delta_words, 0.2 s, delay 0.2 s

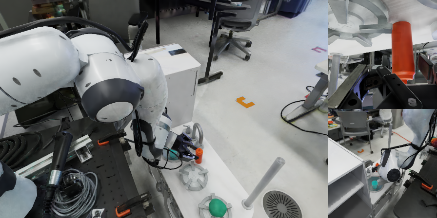R 152 794 518, 81 59 -7, 7 2 100, 50. Camera 865, 0 70 72, 100 0 0

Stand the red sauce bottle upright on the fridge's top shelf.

R right 22 down 22 away 1 tipaway 1 cw 1 tipright 1 open 1
